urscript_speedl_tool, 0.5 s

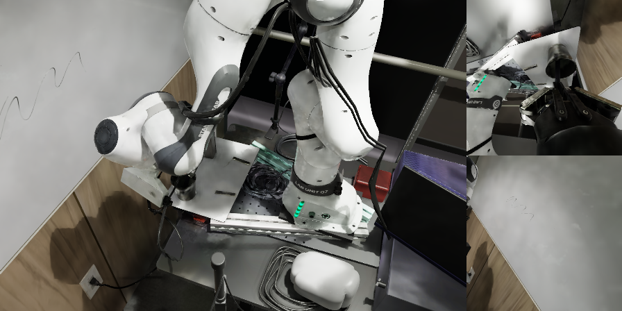R -117 790 681, 37 80 47, -80 2 59, 11. Camera 947, 0 74 67, 100 0 0

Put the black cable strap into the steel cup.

speedl(in_tool([0.001, 0.000, 0.000, 0.00, 0.00, 0.00]), a=5)
rq_move(255)
